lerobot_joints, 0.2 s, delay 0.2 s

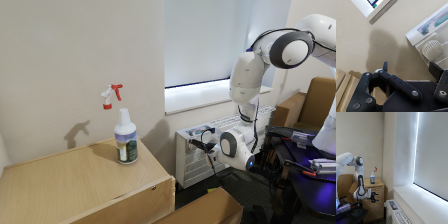R joints 13 66 -5 -115 -131 108 42, 584 -104 -77, 74 -62 -24, -61 -49 -62, 88. Camera 509 762 486, 24 -89 -39, -97 -26 0
{"j1.pos": 13.1, "j2.pos": 65.9, "j3.pos": -4.8, "j4.pos": -114.5, "j5.pos": -130.5, "j6.pos": 107.8, "j7.pos": 41.6, "grip.pos": 100}

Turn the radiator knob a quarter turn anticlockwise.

{"j1.pos": 6.5, "j2.pos": 80.9, "j3.pos": -5.8, "j4.pos": -102.8, "j5.pos": -133.7, "j6.pos": 105.6, "j7.pos": 55.7, "grip.pos": 100}
